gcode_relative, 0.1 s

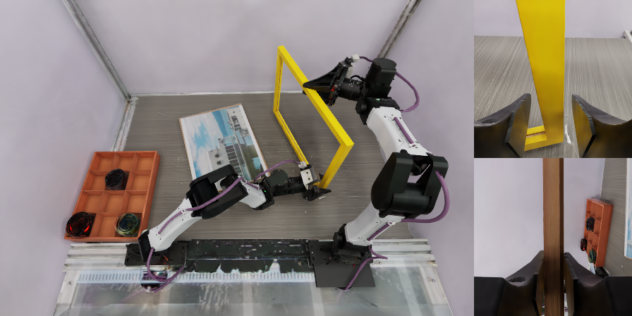R 427 -191 340, 48 87 -8, 1 -10 -99, 19. L 217 -280 88, 11 -99 9, -99 -11 -3, 46. Camera -115 14 859, 50 2 -87, 0 -100 -2

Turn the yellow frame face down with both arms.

T1 G91 G1 X-3.9 Y-5.2 Z-2.0 A-2.1 B-0.3 C-0.3 S1.6
T2 G91 G1 X-1.5 Y14.7 Z0.4 A0.5 B0.4 C0.3 S49.7
